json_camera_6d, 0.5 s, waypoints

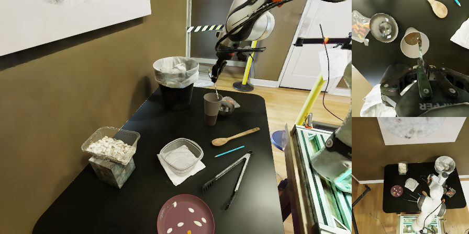R 189 -183 828, -19 73 65, -54 48 -69, 8. Camera 628, -3 -80 -60
{"arm": {"position": [0.189, -0.183, 0.828], "rotation": [0.820, 0.487, -0.302, -0.539, 0.477, -0.694], "gripper": 0.008}}

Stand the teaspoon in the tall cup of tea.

{"arm": {"position": [0.190, -0.091, 0.911], "rotation": [0.826, 0.471, -0.310, -0.542, 0.512, -0.666], "gripper": 0.000}}
